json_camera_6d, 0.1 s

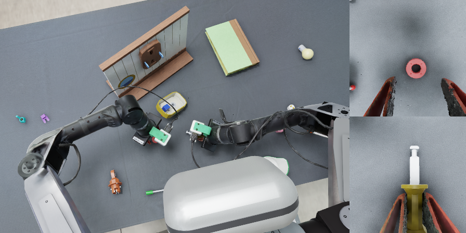R 101 76 1028, -45 9 89, 32 -91 26, 14. L -79 69 997, 22 38 90, -53 82 -22, 45. Camera 1029, 0 -27 -96
{"right": {"position": [0.101, 0.076, 1.028], "rotation": [-0.832, -0.404, -0.381, 0.324, -0.910, 0.258], "gripper": 0.014}, "left": {"position": [-0.079, 0.069, 0.997], "rotation": [0.819, 0.426, -0.385, -0.530, 0.819, -0.221], "gripper": 0.045}}

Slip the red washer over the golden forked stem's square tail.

{"right": {"position": [0.101, 0.076, 1.027], "rotation": [-0.831, -0.405, -0.381, 0.325, -0.910, 0.258], "gripper": 0.000}, "left": {"position": [-0.080, 0.069, 1.007], "rotation": [0.820, 0.419, -0.389, -0.523, 0.825, -0.214], "gripper": 0.045}}
